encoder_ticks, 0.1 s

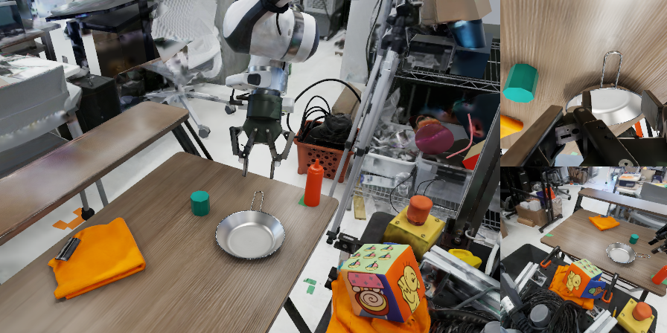R joints -27 53 -1 -78 23 103 -151, 580 -199 80, -21 52 -83, -92 -38 0, 53. Camera 225 402 563, 44 -71 -55, -85 -53 0
1746,2652,2037,1157,2310,3223,331,53

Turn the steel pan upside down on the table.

1747,2653,2037,1156,2310,3226,331,54
